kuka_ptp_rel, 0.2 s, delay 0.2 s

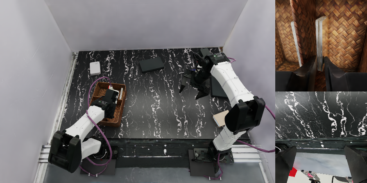R joints 15 98 95 -81 -13 31, 280 -171 195, 5 24 -97, -25 -94 -24, 90. L joints -19 63 35 -40 -17 -5, 206 280 57, 42 14 -90, -14 -97 -22, 15. Camera -176 64 966, 51 4 -86, 4 -100 -3

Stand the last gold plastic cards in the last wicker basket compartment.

R: GRIP(90.4)
L: PTP_REL {A1 -0.17, A2 -0.36, A3 1.88, A4 -2.25, A5 -0.06, A6 -0.16}
L: GRIP(14.1)
